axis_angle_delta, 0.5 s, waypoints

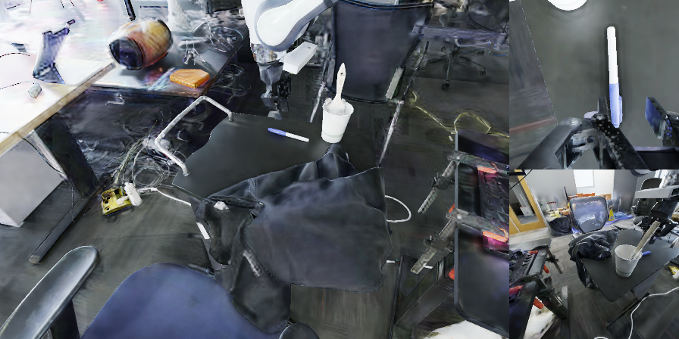R 680 -92 89, -22 -4 -97, 6 100 -6, 42. Camera 425 591 547, 33 -64 -69, -90 -44 -2

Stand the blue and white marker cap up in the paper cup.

position: 2.3 -0.7 -2.8; rotation: 0.64 0.53 0.55 5.0; gripper: 4.2
